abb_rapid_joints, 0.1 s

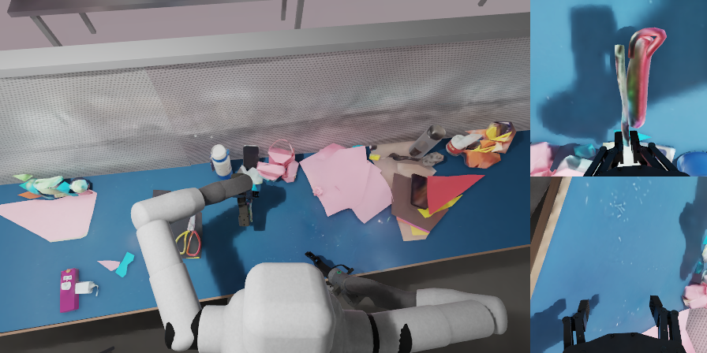R joints 42 78 -110 -137 -41 34 15, 214 -142 73, 46 39 -80, 61 52 61, 72. L joints -90 28 124 -81 23 -23 -40, 478 113 64, 17 -12 -98, -1 99 -13, 9. Camera 56 57 1256, 40 0 -92, 2 -100 1
T_ROB_R: MoveAbsJ [41.8,77.6,-109.6,-136.9,-41.0,34.4,14.8], vmax, fine, tool0;
T_ROB_R: g_MoveTo 71.9;
T_ROB_L: MoveAbsJ [-90.1,27.8,124.0,-81.3,23.3,-22.8,-40.5], vmax, fine, tool0;
T_ROB_L: g_MoveTo 9.4;

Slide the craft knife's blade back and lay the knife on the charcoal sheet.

T_ROB_R: g_MoveTo 72.4;
T_ROB_L: MoveAbsJ [-90.1,37.6,125.5,-74.3,35.0,-35.5,-30.7], vmax, fine, tool0;
T_ROB_L: g_MoveTo 0.0;
